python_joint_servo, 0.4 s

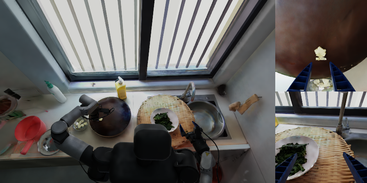R joints 38 -20 -30 -128 81 -40 26, 313 -355 149, 93 24 -28, 25 -97 -1, 102. L joints -66 85 -68 -96 -88 -74 -37, 375 368 96, 1 0 -100, -99 -16 -1, 38. Camera -99 30 1244, 55 1 -84, 2 -100 1
right.servo_j([0.667, -0.355, -0.525, -2.230, 1.413, -0.704, 0.457])
right.gripper.move(0.102)
left.servo_j([-1.150, 1.484, -1.191, -1.672, -1.537, -1.291, -0.639])
left.gripper.move(0.038)

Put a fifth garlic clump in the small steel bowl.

left.servo_j([-1.109, 1.448, -1.210, -1.643, -1.570, -1.242, -0.634])
left.gripper.move(0.033)
